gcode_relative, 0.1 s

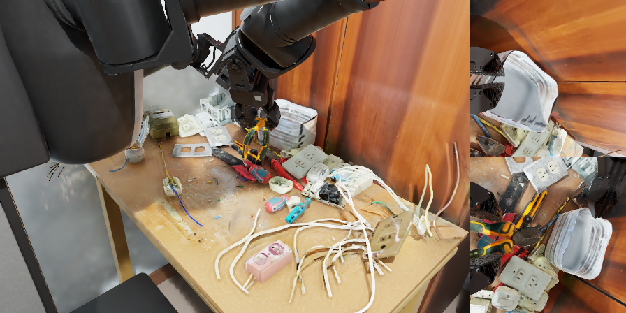R 411 -35 151, 43 19 -88, 48 -88 5, 46. L 579 119 112, 50 -66 -56, -80 -60 -1, 7. Camera -183 -643 595, 54 65 -53, 77 -64 0

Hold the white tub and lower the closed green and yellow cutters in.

T1 G91 G1 X14.3 Y4.3 Z8.4 A1.4 B-2.5 C-2.8 S28.3
T2 G91 G1 X0.0 Y0.0 Z0.0 A0.0 B0.0 C0.0 S5.8
